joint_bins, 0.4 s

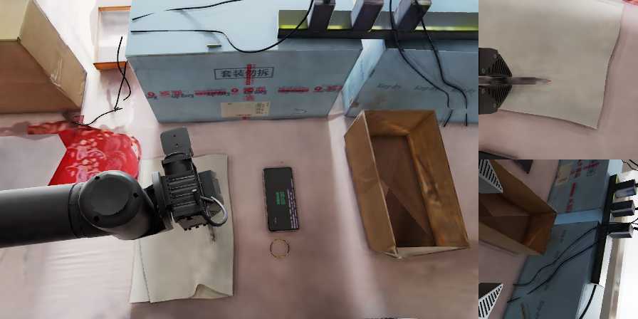R joints 25 -21 -75 -154 1 75 96, 266 -448 276, 75 31 -58, 38 -93 -1, 108. L joints -77 53 -96 -135 156 -8 83, 306 102 70, 0 -1 -100, 22 -98 1, 10. Camera 156 38 762, 36 -2 -93, -5 -100 0

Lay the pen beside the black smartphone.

128 128 128 128 128 128 128 255 118 92 120 146 135 119 128 0
